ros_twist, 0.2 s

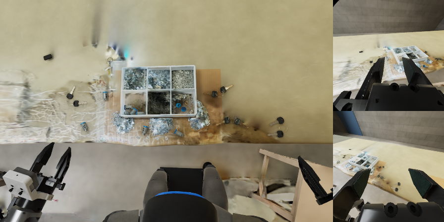R 166 -269 244, 88 40 -27, 41 -91 -1, 82. L 170 285 204, 94 -26 -23, -26 -96 3, 39. Camera 150 6 701, 21 6 -97, 1 -100 -6

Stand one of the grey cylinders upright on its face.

right_twist: {linear: {x: 0.000, y: 0.000, z: 0.000}, angular: {x: 0.00, y: 0.00, z: 0.00}}
right_gripper: {position: 0.082}
left_twist: {linear: {x: 0.064, y: 0.029, z: -0.115}, angular: {x: 0.03, y: 0.03, z: 0.44}}
left_gripper: {position: 0.034}
